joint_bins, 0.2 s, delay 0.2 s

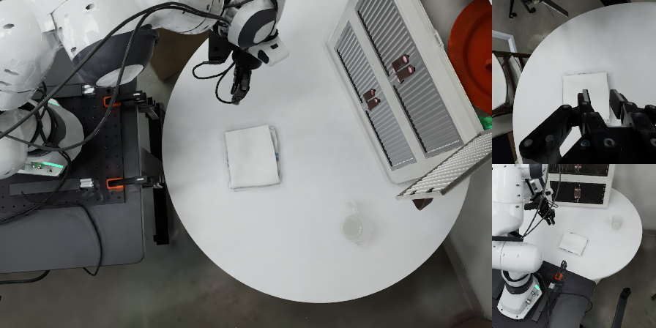R joints 14 39 6 -117 -32 122 53, 445 77 214, -29 -53 -80, 5 83 -56, 32. Camera 434 -242 1454, 1 12 -99, 99 -10 0

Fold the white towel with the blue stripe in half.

134 145 124 144 126 122 132 93
